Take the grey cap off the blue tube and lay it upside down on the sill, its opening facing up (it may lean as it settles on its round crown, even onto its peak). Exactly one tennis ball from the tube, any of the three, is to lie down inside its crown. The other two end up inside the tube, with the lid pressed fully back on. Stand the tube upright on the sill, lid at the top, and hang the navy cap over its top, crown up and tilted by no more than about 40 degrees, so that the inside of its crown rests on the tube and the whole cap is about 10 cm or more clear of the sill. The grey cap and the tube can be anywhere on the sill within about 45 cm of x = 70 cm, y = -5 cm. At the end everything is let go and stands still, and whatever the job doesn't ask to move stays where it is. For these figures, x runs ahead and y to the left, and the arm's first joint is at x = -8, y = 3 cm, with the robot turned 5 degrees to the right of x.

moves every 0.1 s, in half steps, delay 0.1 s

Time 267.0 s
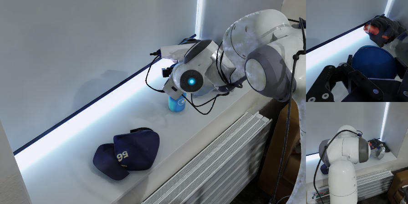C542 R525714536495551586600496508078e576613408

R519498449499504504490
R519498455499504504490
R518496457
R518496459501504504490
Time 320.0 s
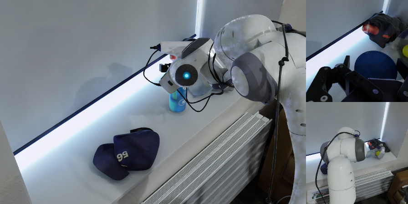C542 R523716545499554584600505498083e570619412

R486484402471530523495
R486498404469532522491
R487508407469534520495
R488514409467536520491
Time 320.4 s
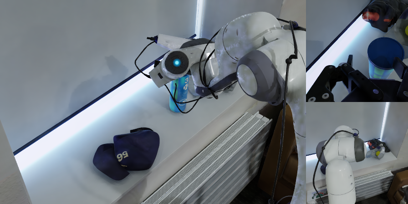C542 R517714535502567575597518482073e571615408

R488516411467538520495
R486518417467538520490
R486520419467538520495
R483522422468536518491
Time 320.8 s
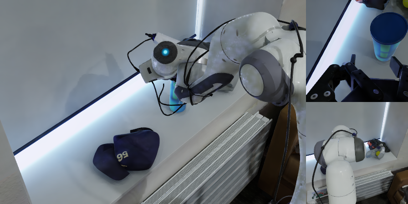C542 R511717526504578562588526461063e571613406

R482524426466536517495
R478526431466536517491
R474528438466536517495
R470532446464536517491
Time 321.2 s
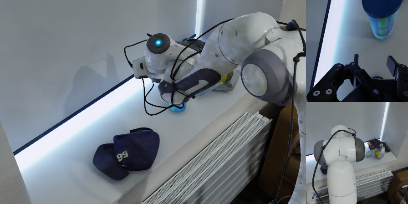C542 R506721517503588548576529442053e571614406

R464540450464536517495
R460548457462534516495
R457552461460534516500
R456556465459534513500
